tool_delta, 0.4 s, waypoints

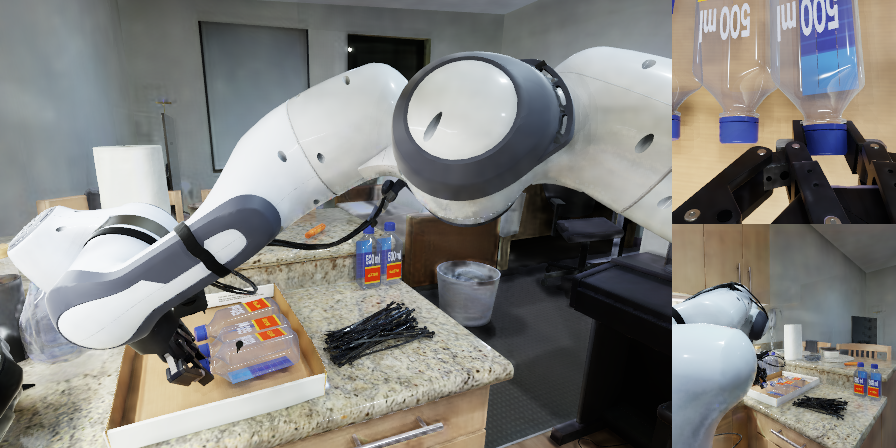R -232 398 550, 37 85 38, 43 21 -88, 31. Camera 438, 0 25 97, 100 1 0

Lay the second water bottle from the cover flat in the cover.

R501499499500500500469
